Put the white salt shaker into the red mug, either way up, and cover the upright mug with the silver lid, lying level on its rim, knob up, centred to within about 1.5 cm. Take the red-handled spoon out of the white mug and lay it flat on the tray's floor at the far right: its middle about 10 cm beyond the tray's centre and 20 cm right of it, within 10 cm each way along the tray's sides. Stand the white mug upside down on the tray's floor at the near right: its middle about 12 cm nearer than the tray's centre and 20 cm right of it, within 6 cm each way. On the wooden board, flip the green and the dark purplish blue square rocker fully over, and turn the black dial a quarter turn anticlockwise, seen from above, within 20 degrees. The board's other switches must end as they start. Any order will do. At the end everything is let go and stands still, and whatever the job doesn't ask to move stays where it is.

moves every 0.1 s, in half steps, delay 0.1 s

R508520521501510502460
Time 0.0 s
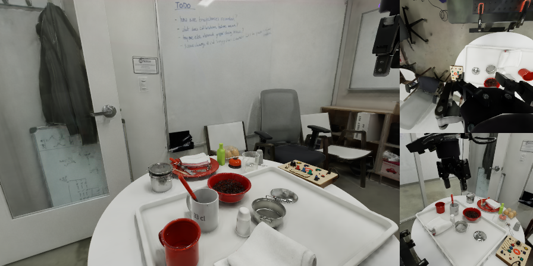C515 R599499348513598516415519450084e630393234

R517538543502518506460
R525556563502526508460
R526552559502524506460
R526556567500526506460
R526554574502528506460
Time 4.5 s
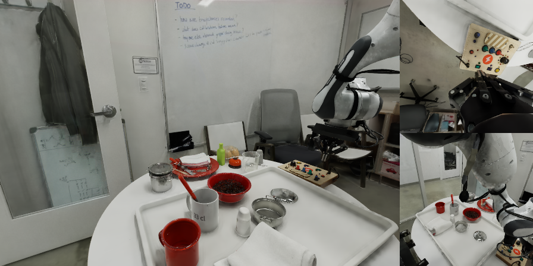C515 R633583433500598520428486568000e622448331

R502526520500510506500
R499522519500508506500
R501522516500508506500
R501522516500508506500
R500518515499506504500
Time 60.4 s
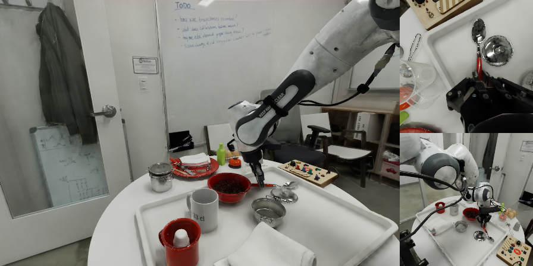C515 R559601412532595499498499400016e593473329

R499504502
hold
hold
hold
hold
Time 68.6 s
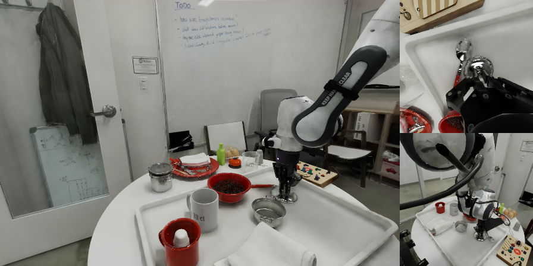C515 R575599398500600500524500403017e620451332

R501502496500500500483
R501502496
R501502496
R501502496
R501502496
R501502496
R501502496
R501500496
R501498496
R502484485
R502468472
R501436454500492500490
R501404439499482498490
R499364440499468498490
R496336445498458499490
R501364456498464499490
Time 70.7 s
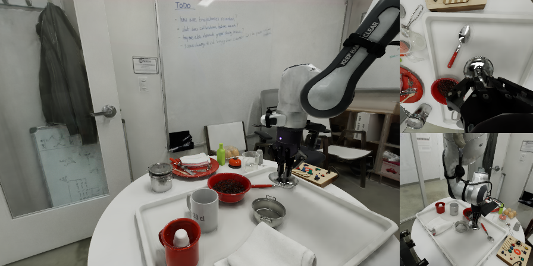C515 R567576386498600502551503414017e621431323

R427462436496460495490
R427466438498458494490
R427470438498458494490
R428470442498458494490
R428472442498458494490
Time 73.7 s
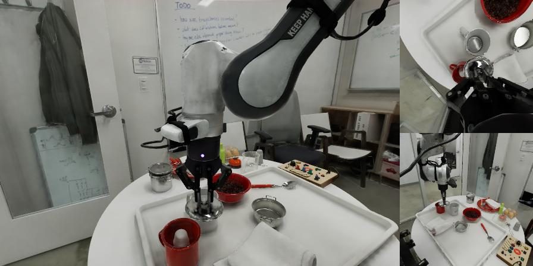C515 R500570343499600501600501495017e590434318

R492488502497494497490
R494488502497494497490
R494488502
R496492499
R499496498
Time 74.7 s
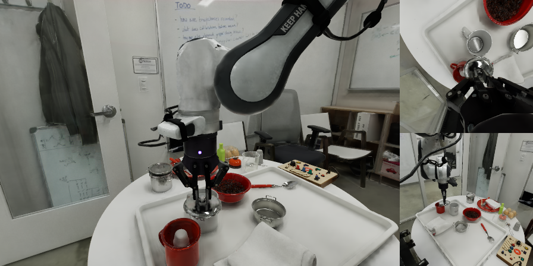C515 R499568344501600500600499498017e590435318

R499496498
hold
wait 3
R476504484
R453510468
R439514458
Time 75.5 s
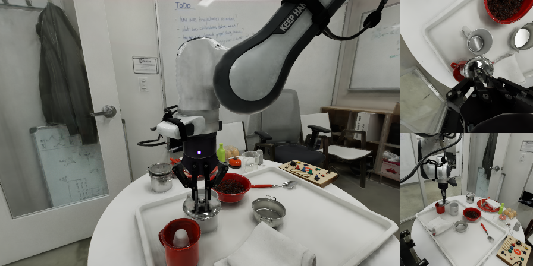C515 R498568343500600499600500498017e590435318

R435526457
R442536467
R454542480502506499490
R468542491504506499490
R479542500504508499490
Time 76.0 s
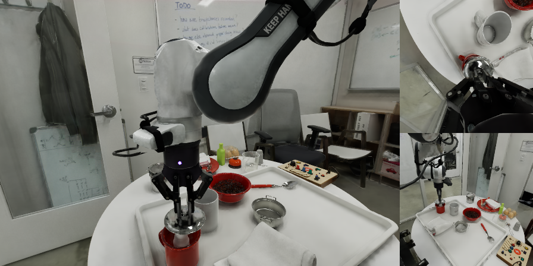C515 R488571335499600498600501501017e584439317

R487538506504506499490
R490534509506506498490
R491534511506506500490
R491528511506506500490
R490528509506504500490
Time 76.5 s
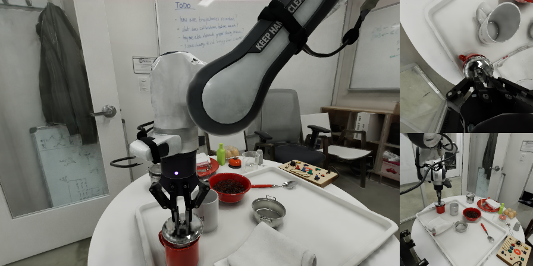C515 R487575334500600497600500500017e581442317

R490528509506504500490
R490526509507504502490
R490524509507504502490
R490518509507504502490
R488516510507504502490
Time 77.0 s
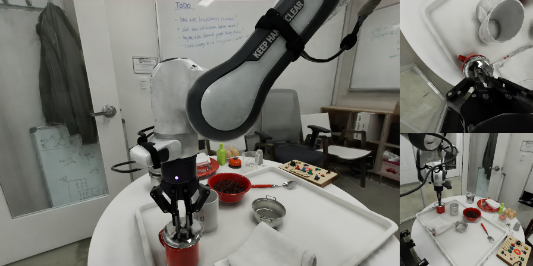C515 R488578334501600496600499499017e580444317

R488514510509504502490
R488514510509504502490
R489512505507502502490
R492508502
R497504503
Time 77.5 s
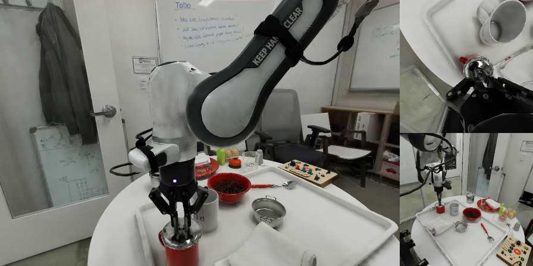C515 R486579335500600499600500498017e579445317

R501504502
R502504501
R502504501
R502504501
R504504499
R504504499
R504504499
R504502499500500500529
R504500499500500500529
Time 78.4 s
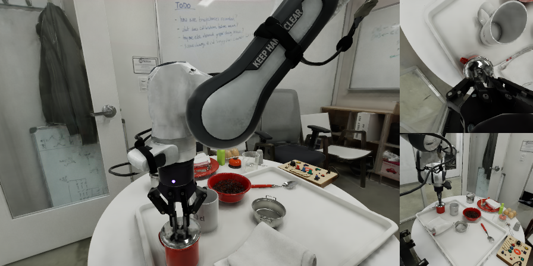C515 R486579335500600500600500498017e579445317

R504480499500500500528
R504460499499500498521
R504444522498484499512
R505428544498468499500
R511428572497452497500
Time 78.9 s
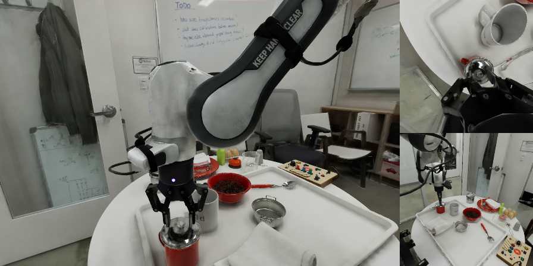C515 R485578337499600501600501501045e579445317

R516436587496446495500
R514452562494458495500
R509464558493458496500
R504474557490454495500
R499480538488462495500
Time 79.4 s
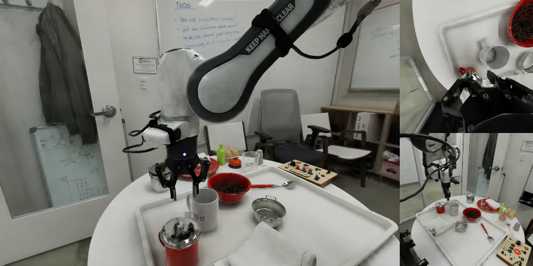C515 R488571352500600503596499527045e584445320

R498482549489460497500
R496484557487454498500
R497484545487462498500
R497484547487464498500
R496484543487464500500
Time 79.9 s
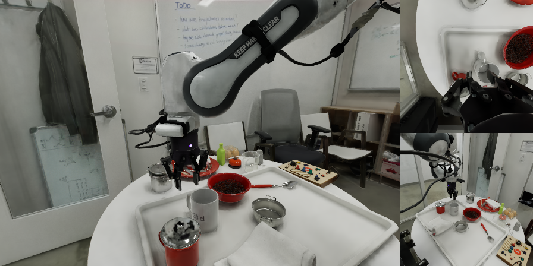C515 R489571364502600503587497549045e584450322

R496484541487464500500
R493482527487472500500
R493488519487476500500
R493494512487480500500
R494496508487482500500
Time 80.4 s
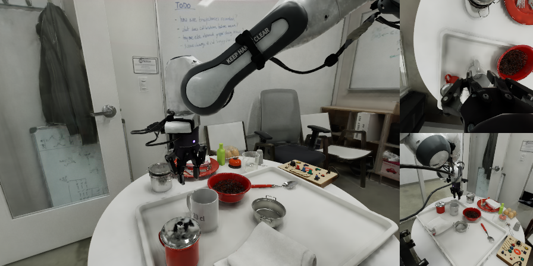C515 R489572373502600502578497562045e584456323

R495496506487484500500
R492494502489484499500e502532508
R492492500489484499500e504532507
R492492502491484498500
R496492507492486500500
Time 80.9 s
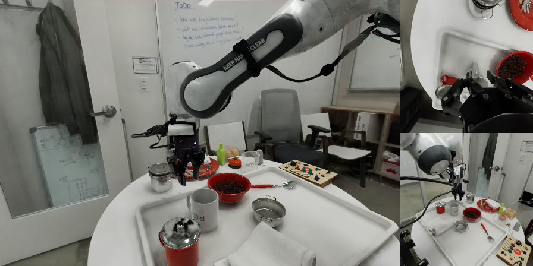C515 R489574376502600501573498568045e583460324

R499488504492490500500
R498484501492492500500
R499480496491492498500
R498478494491492498500
R498476492493494498500
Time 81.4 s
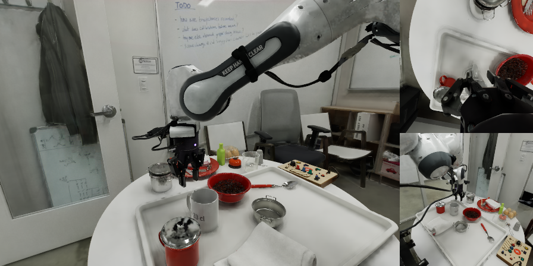C515 R489576377502600500572498570045e583463324

R498476492494494500500
R498480492494496500500
R501486496496496499500
R503494497
R503498497
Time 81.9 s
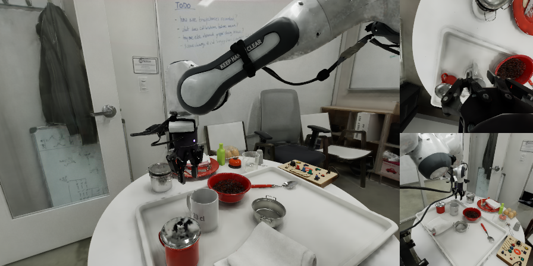C515 R488573377503600498570499572045e583463324

R501502496
R501502496
R498502494
R499500496
hold
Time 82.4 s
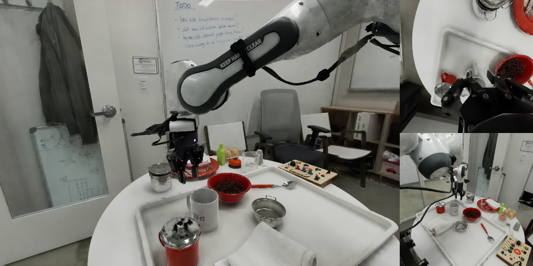C515 R488573377503600497569500572045e584463324

hold
hold
hold
R500528500500500500491
R499550498500500500491
R499566498500500500494
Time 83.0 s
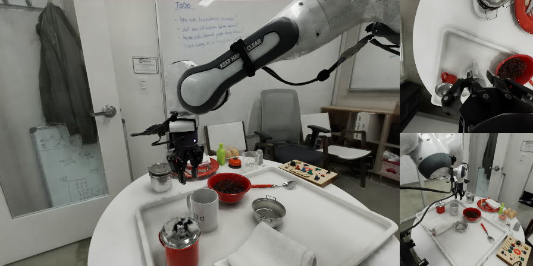C515 R489574376503600497570500572040e583464324

R497558505
R491552511
R488544516507500504500
R487540519507500504500e493540498
R489536518507500504500e495540497
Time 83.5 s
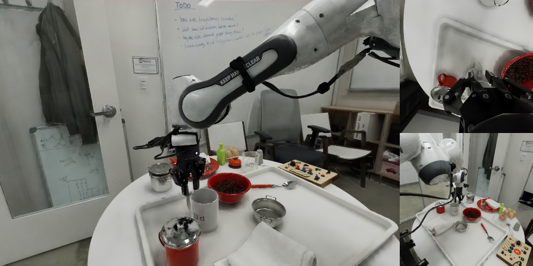C515 R490583374504600494570502572037e583469324

R489532518507500502500
R488530516507502502500
R488526516507502502500
R488526514507500502500
R488524514507500504500
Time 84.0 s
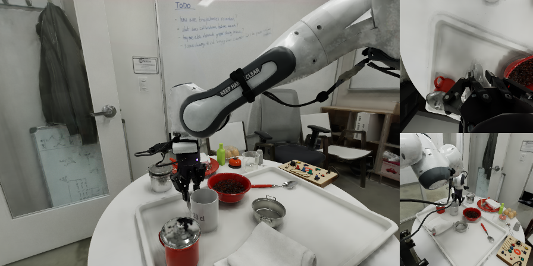C515 R490588374504600494570501572037e582473324

R488518514507500504500
R488512516507500504500
R488508516507500504500
R488506516507500502500
R488506516507500502500
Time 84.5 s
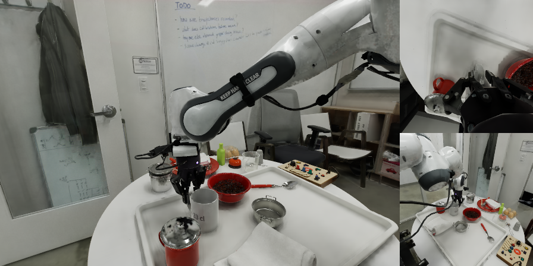C515 R490590374504600494570502571037e582475324

R488506514507500502500
R489506512505500503500
R492506507
R495504504
hold
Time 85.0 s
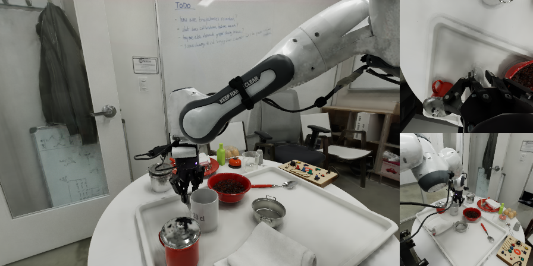C515 R489591376503600497569500572037e581476324

hold
hold
hold
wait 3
R501498498500500500463
R501498498500500500463
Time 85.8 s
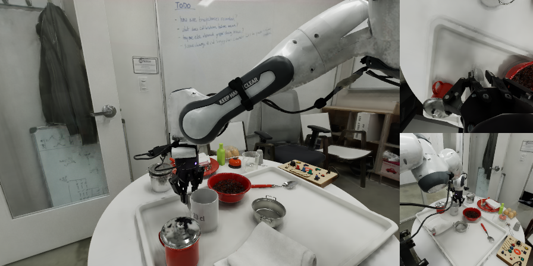C515 R488591376502600497570501572036e581477323

R501498498500500500465
R501498498500500500475
R501498498500500500483
R501498498500500500483
R501498498500500500483
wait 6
R502496499
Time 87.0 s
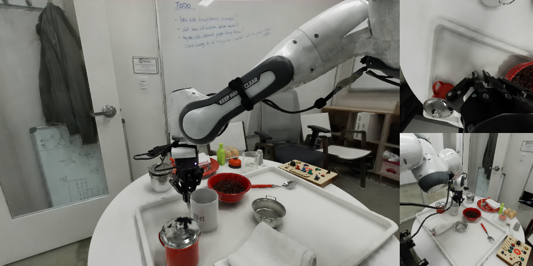C515 R488591376502600497570501572018e581476323

R504496499
R504476501
R502454501
R511430507512510497490
R517408514521522492490
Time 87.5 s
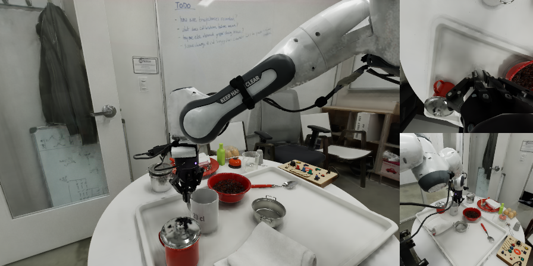C515 R488590375502600497570501571018e582474324

R534398515530530489490
R550396514535534485490
R571408514541536484490
R588418515543536483490
R598430515543536483490
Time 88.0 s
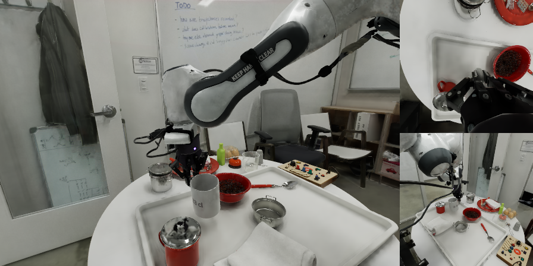C515 R493575377509599513582486555018e585459324

R604436513542538486490
R603442511542538486490
R601444510542536487490
R598444508544536487490
R595444509545536484490
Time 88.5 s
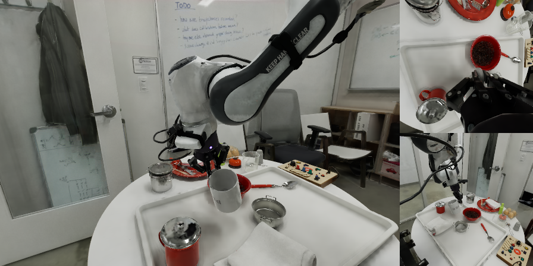C515 R511570377523592531591468527018e588443321

R592442508545536484490
R588440507547536484490
R581440505547536484490
R579440506547536484490
R576442504547536484490
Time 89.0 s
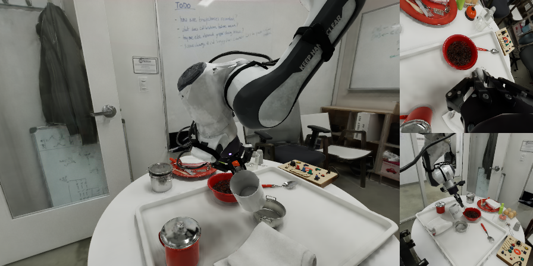C515 R530566376540581543590458495018e587434316

R575442505545536484490
R572444504545534484490
R568446505545534484490
R568448503545534484490
R565450500545534484490e460496470
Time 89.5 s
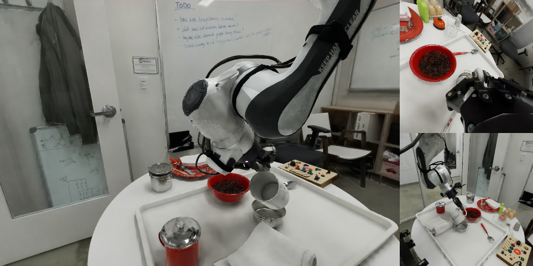C515 R548563374559565549581455462018e584431313

R561454496545534482490e458504473
R560458492543536483490
R557464487543538483490
R554474486542538486490
R552488485541540484490
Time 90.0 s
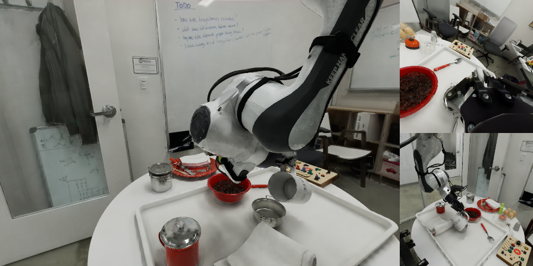C515 R564559371575546548566462435018e580433311

R549498483539540484490
R543510483539542484490
R535518485539542484490
R525528486541542484490
R519534486541542484490
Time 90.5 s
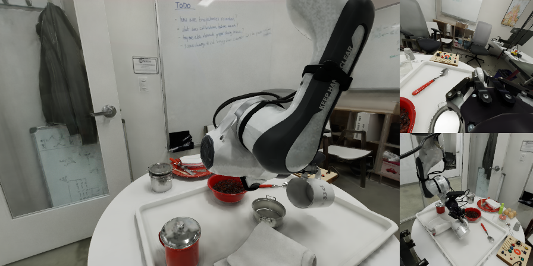C515 R579561367588530537545477414018e576440312

R511540486539540482490
R500540487535536483490
R493534492529532485490
R482528495521524487490
R476520497516518489490
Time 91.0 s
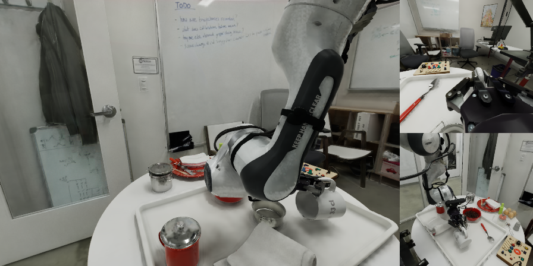C515 R586569363596518523524493403018e572454315

R473514500512514490490
R472510498510514491490
R473502500508512491490
R473502500506508492490
R473504500504506493490
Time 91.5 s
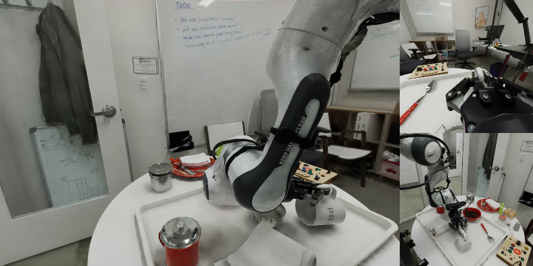C515 R586574363597515518518499402018e570462315

R473504500504506493490
R475502499503504495490
R475502499503504495490
R475502499
R477502499
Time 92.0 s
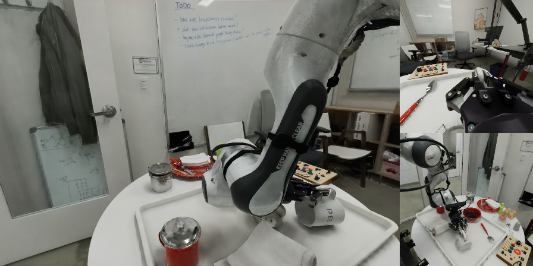C515 R586575363598513517518499402018e569464315

R477502501
R477502501
R477502501
R480502502
R483500505
R488498508
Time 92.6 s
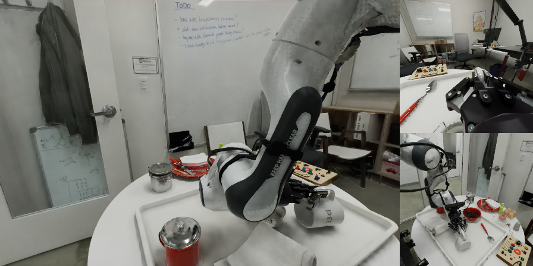C515 R584575362598511516516501401018e568467314

R494498508
R498498509
R502498506
R503498503
R504498501
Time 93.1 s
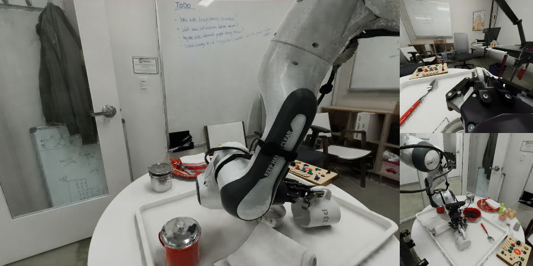C515 R582575362598511515516500401018e567468313

R504498501
R504498501
R504498501
R504498501498500501514
R504498501498500501512
R504498501501500502512
R502498501501500502505
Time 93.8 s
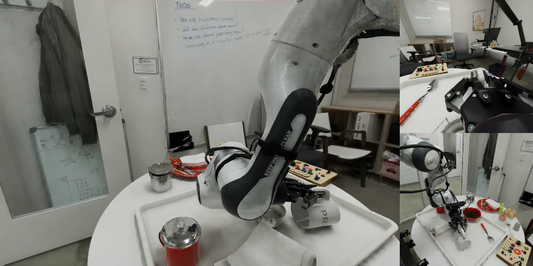C515 R583575363598511515515500401027e567468313

hold
hold
hold
hold
hold
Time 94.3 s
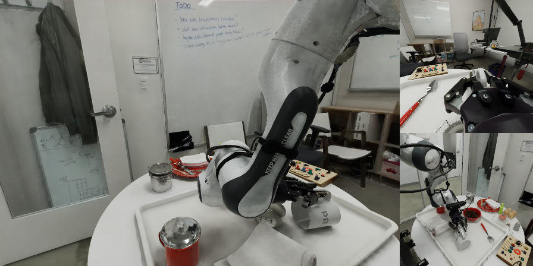C515 R583575363598512515515500401029e568468314

hold
hold
R500504500498498515500
R502506499497500532500
R504504501495500545500
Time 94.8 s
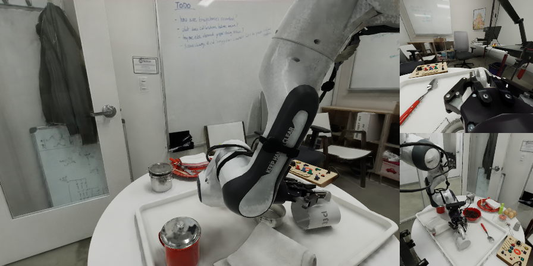C515 R583576363598515516516499401029e569465314

R511494501495502552500
R515490500493502554500
R518488497494502556500
R517492493494500556500
R516494491495500554500
